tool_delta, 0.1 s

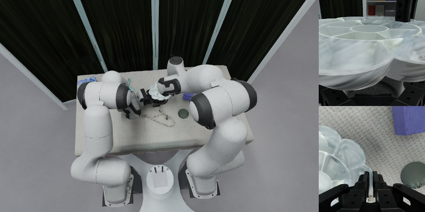R 73 1040 634, -1 100 0, 88 1 -47, 6. L 1 1117 660, 91 20 36, 37 -1 -93, 81. Camera 1166, -1 89 46, 100 2 0

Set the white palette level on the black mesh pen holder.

R500501504500500500517 L500500500500500500460
